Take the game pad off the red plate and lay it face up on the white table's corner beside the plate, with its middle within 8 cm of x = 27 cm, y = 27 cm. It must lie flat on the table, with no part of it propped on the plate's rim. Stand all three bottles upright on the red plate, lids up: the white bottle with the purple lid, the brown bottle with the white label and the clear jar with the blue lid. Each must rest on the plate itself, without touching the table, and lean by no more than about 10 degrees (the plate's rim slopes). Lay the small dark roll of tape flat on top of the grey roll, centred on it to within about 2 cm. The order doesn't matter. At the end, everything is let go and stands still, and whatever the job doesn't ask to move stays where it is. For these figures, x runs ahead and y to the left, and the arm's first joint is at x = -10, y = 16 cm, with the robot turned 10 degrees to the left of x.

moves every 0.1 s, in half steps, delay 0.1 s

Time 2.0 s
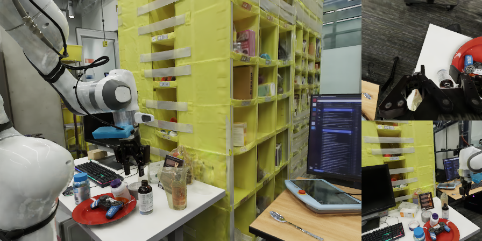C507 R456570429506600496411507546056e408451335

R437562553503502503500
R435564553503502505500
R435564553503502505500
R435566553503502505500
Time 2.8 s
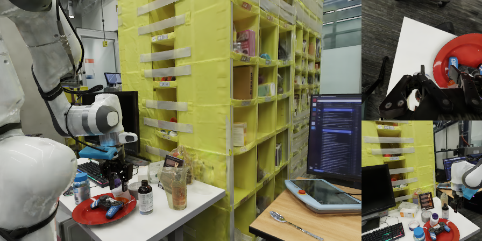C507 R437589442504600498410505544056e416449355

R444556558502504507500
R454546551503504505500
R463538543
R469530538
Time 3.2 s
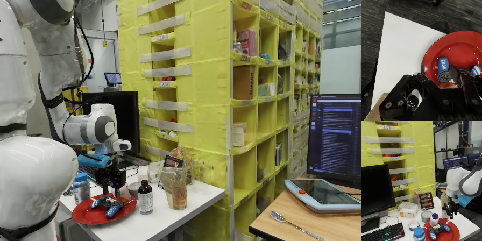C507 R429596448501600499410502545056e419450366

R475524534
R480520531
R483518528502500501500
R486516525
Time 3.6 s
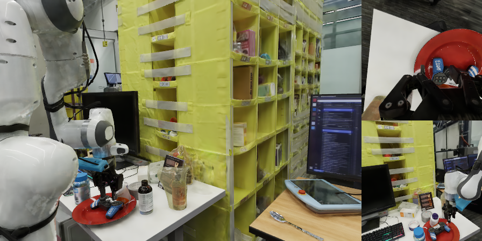C507 R425600451500600499411501545056e421451372

R488514524
R488512524
R486512523
R490508520
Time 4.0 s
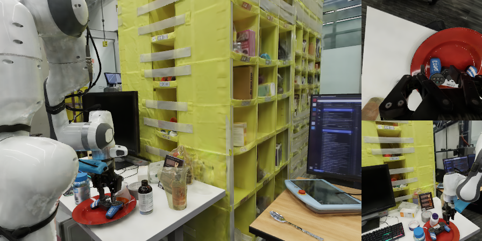C507 R423602453500600499411500545056e422452375

R493506517
R498502514
R498500512
R500498513
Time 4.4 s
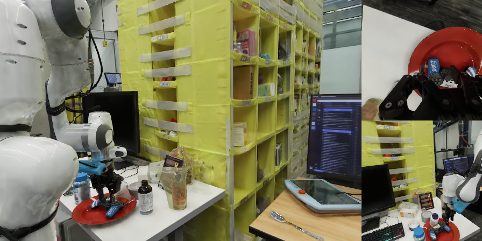C507 R422603453499600499411500545056e422453377

R500498513
R499498510
R498500506
hold
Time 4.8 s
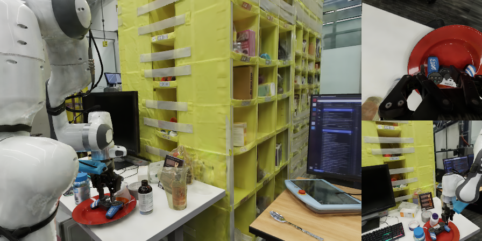C507 R422603455500600500411500545056e422453377

hold
hold
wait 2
R500524500
R500544500
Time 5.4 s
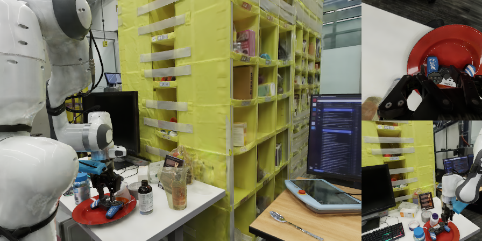C507 R422603455500600500411500545056e423453378

R499560497
R501550496
R503546497
R504538501
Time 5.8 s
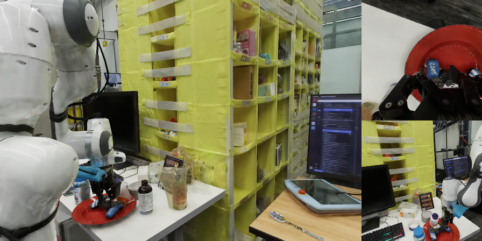C507 R421610454500600500411500545056e425456384

R503532503
R503530503
R503526503
R504524501
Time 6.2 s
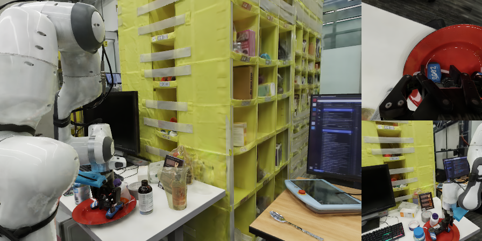C507 R421615454500600500411500545056e427458388

R504522501
R504522501
R504518501
R506512502
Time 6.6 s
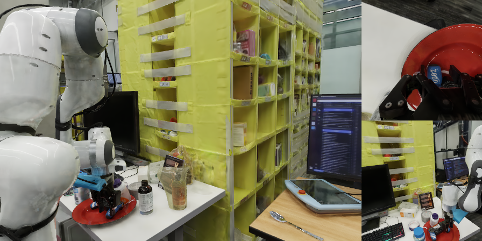C507 R421618454500600500411500545056e427460392

R506506500
R508502501
R508500501
R508500501
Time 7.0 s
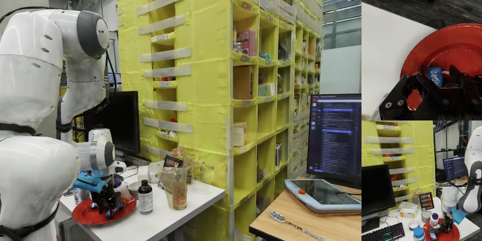C507 R421619454499600500411500545056e427461393

R506500500
hold
hold
hold
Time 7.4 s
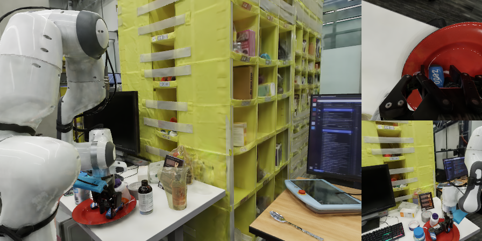C507 R422619454500600500411500545056e427461393

hold
R500498500500498500460
R500498500500498500460
R500498500500498500460
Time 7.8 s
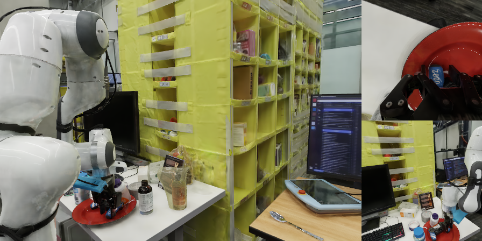C507 R422619454500600500411500545049e427461393

R500498500500498500460
R500498500500498500466
R500498500500498500470
R500498500500498500470
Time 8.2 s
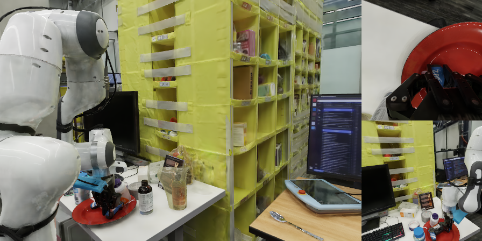C507 R422619455500600500411500545030e427461393

R500498500500498500470
hold
hold
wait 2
R507478485500488500490
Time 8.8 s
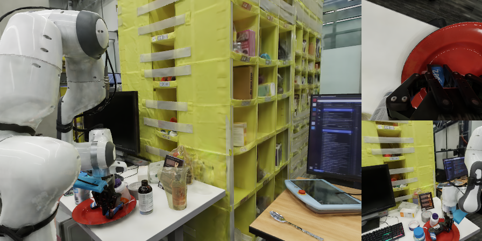C507 R422619455500600500410500544030e427460393

R513456473500476500490
R532446458500464500490
R551440447500458500490
R568446440498454499490
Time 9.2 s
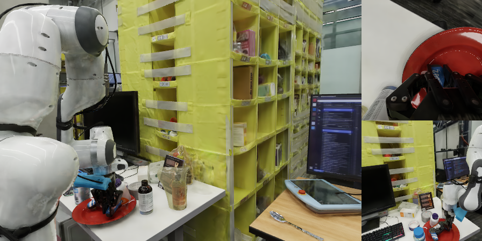C507 R423616453500600500405499531030e428459389

R574454438498452499490
R578464439498450499490
R580472439500450500490
R581480442500450500490
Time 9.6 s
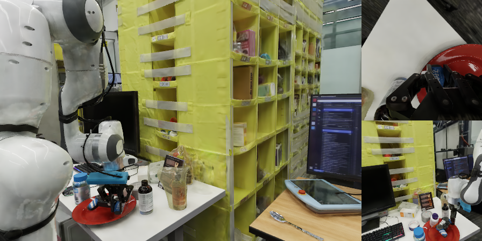C507 R435611447500600500400500504030e429455380

R583484445500450500490
R560486458500466500490
R563486461500468500490
R568488463500464500490
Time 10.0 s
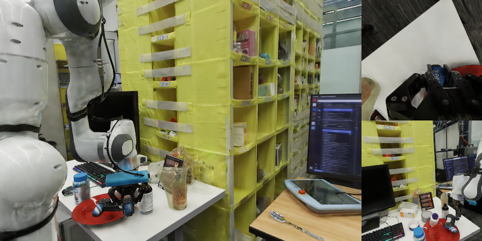C507 R447609441500600500402500479030e430453376

R560488464498470499490
R570492466498468499490
R577494468498464499490
R567494475500470500490
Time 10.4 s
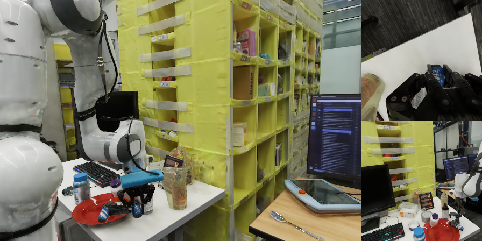C507 R456609437500600500408500461030e432453374

R571504487499470502490
R569514501499468502490
R565520508497470501490
R550534514497476503490
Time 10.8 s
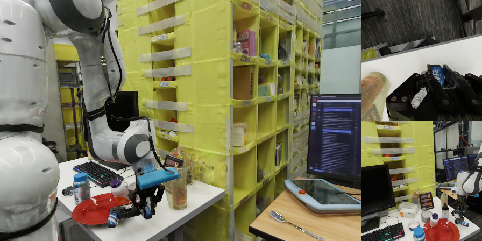C507 R466609434501600501416502445030e435454374

R537542516497484503490
R524544518497490503490
R520540517499492502490
R517534518
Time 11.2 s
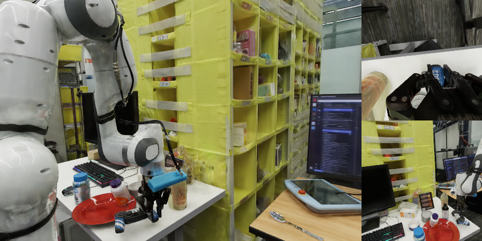C507 R471613436500600500422500437030e441457378

R515528518502496501490
R514526515
R514524515502496501490
R512524514
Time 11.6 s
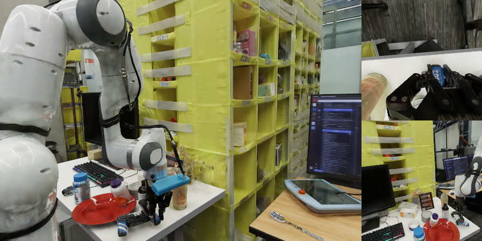C507 R473617437500600499424499435030e445459381

R510520514
R509514511
R508510509
R506506506
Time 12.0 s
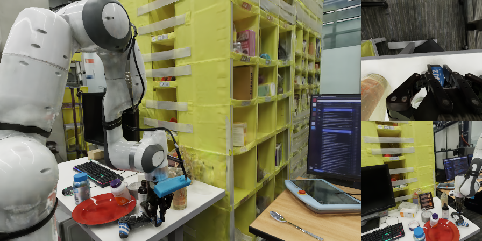C507 R473619438499600500425499434030e447461382

R506506506
R506504506
R505504506
R503504503
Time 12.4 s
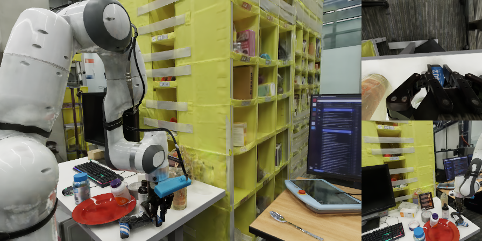C507 R474619438499600500425500434030e447461383

hold
hold
hold
hold
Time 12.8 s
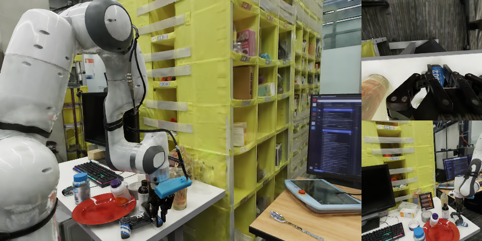C507 R474620439500600500425500434030e447461383

hold
R498498499500500500540
R498498499500500500540
R492472499501502498540
R484444499501502498540
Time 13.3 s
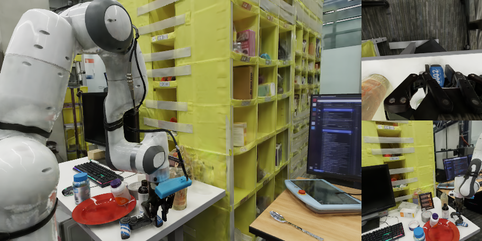C507 R474620439500600500425500434043e447461383

R458424501506508495540
R430410495508516494531
R409416490508520494522
R401424487508522494514
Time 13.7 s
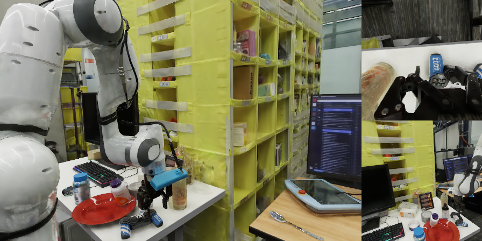C507 R470612443502600505423505436079e441457379

R401434489511522493505
R404444497511522493500
R410450505513524494500
R415454511513524494500
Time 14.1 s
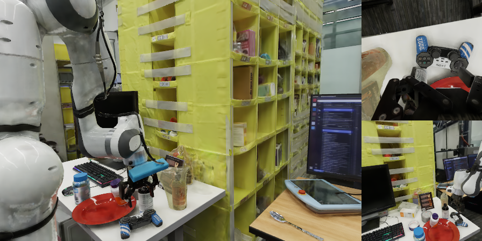C507 R456603446506599510419510443088e429452372

R419460523513522494500
R423466530511522491500
R430470536511520491500
R437478545511520493500
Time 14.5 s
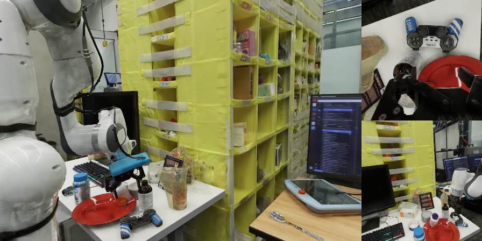C507 R443597452510598516414516452088e422451369

R448482557511520493500
R455484568509520492500
R457490575508518494500
R462496574505518497500
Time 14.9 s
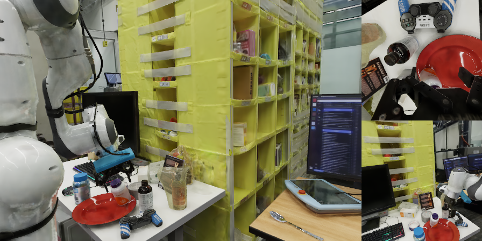C507 R433593460516596522412523459088e421451369

R467502569503516497500
R473504559501514498500
R481506540501512498500
R483506532499510497500
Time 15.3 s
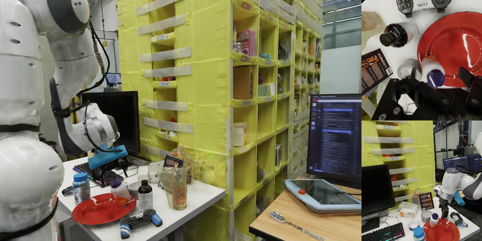C507 R428592470518595524410526466088e424452374

R485506527499508497500
R486504525499508497500
R488504524499508497500
R490504520499508497500
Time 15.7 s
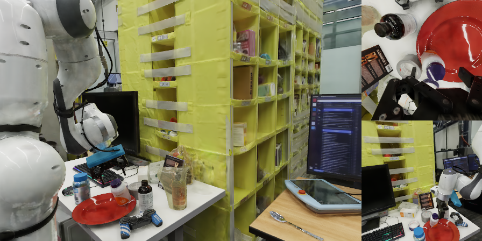C507 R425592474519595525409527468088e426453377

R492506518499506497500
R493506517499506497500
R493506517499506496500
R496506511499506497500
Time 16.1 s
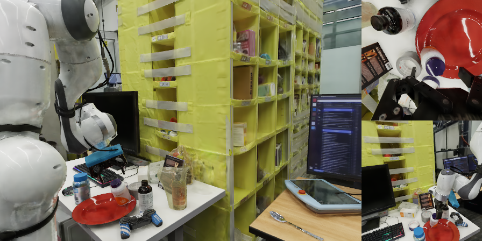C507 R424592477520595526409527470088e426454379

R498504506497504497500
R504504501
R504504499
R503504499
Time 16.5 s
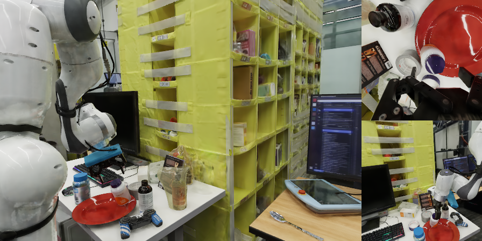C507 R423592479520594526408527471088e427454380

R503504499
R501504498
hold
hold
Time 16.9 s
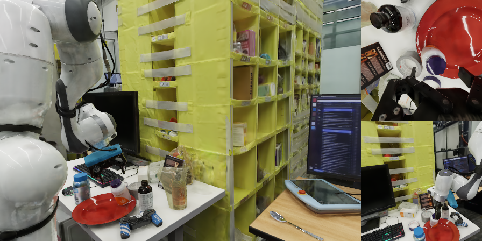C507 R424592478521595525409528471088e427455380

hold
hold
hold
hold
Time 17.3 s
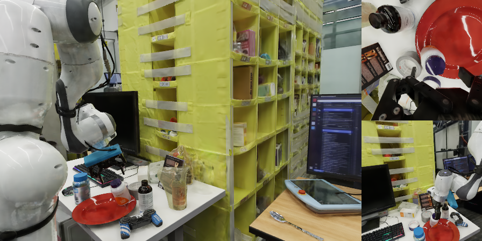C507 R423593478521595524408528471088e427455381

hold
R506524506501502498500
R512542510
R514556515
R510550514
R510548516500500500500
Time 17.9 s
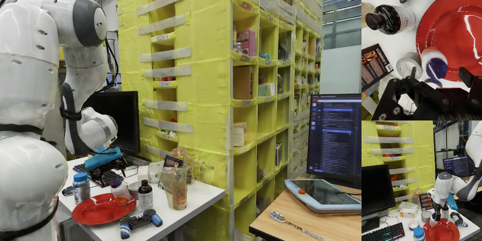C507 R425597479523594524409530472088e430457384

R506540514
R506536513
R505530512
R505526510501500498500
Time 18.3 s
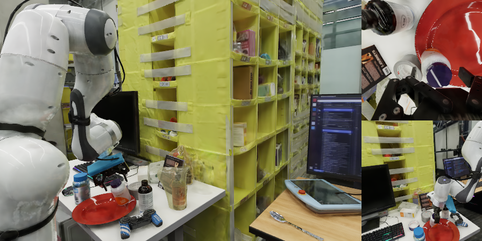C507 R426602480523594524409530473088e433460390

R506524508
R504524508
R505524506
R505520506
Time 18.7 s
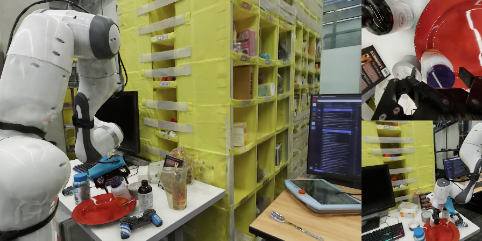C507 R426605481524594524409530473088e435462392

R503514503
R503510503
R502506501
R502504501
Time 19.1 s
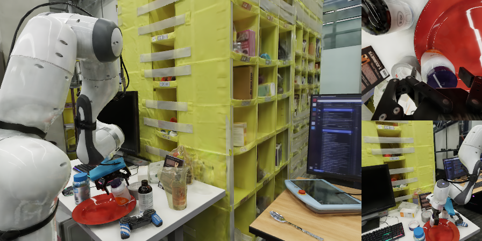C507 R427607482524594524408530473088e436463394

hold
R503504499
hold
hold
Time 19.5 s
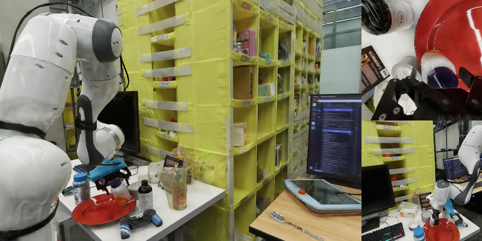C507 R427607482524594524409531473088e436463394

hold
hold
hold
R497500501500500500460
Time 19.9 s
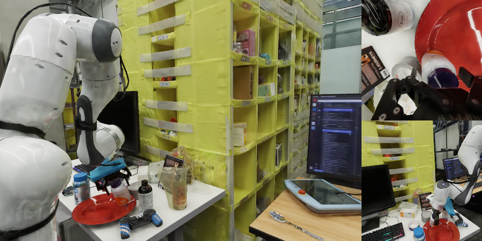C507 R427608482525594524409531473088e435463395

R497500501500500500460
R497500501500500500460
R497500501500500500460
R500500500500500500460
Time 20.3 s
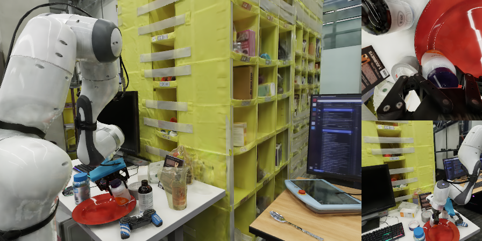C507 R427608482525594524409531473065e435463395

R500500500500500500460
R500500500500500500460
R500500500500500500460
hold
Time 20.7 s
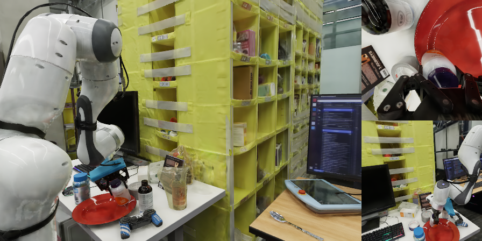C507 R427608482525594524409531473064e435463395

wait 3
R492498491491506510490
R486494485483512520490
R479494479477514526490
R481496475476514528490
R486496472477512526490
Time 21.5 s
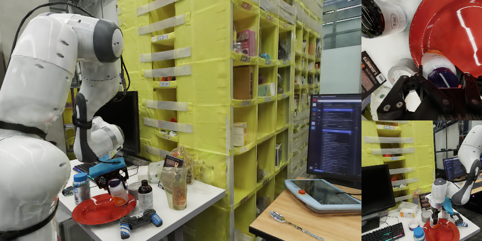C507 R425607481517597517405521477064e437463394

R488502473478512524490
R488508473478510524490
R486512477478510524490
R488508484481506519490
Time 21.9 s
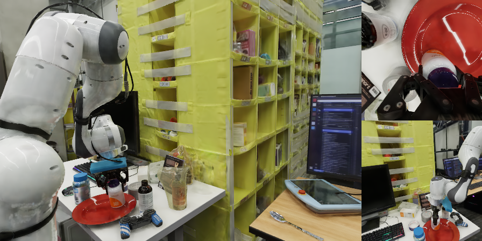C507 R423608478507600507402508484064e440464393

R490504491488504513490
R490504491491500510490
R489502488492498506490
R489502488492498506490
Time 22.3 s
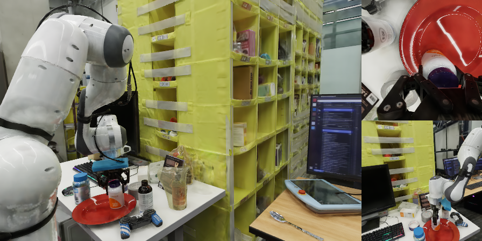C507 R423609478502600503401503486064e443465394

R489502488492498506490
R493502489494498505490
R496502492
R499502496
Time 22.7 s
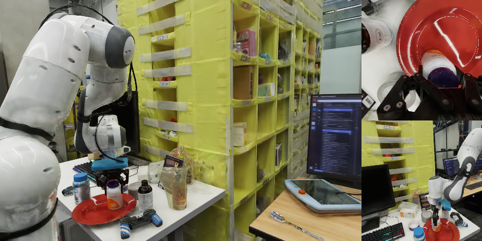C507 R422609477500600501401500486064e444466394

R501500496
hold
hold
hold
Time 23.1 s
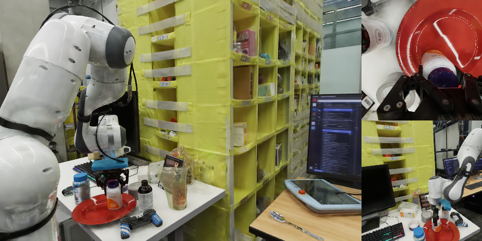C507 R422609477500600500401500485064e444466394

hold
R501500498500500500520
R501500498500500500520
R498472514500500500520
R492444531500500500513
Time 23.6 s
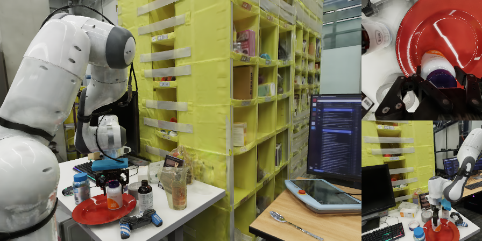C507 R422609477499600499401499485075e444466394

R485444560
R480456582
R477472593
R466498598
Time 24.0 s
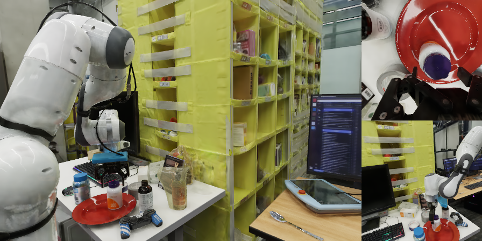C507 R420603483499600499401499485084e443466395

R463518602
R465532604
R476530587
R478528589504504495500
